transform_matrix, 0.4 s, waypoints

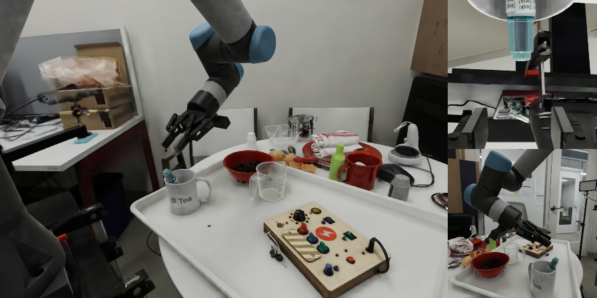R 351 154 195, -86 -15 -49, 17 -98 -1, 40. Camera 90 -358 406, 58 71 -39, 75 -66 -8
matrix: 0.478 0.173 -0.861 0.351 0.089 -0.985 -0.149 0.154 -0.874 -0.005 -0.486 0.195; gripper: 0.040

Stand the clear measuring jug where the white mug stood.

matrix: 0.490 0.174 -0.854 0.355 0.088 -0.985 -0.149 0.155 -0.867 -0.002 -0.498 0.201
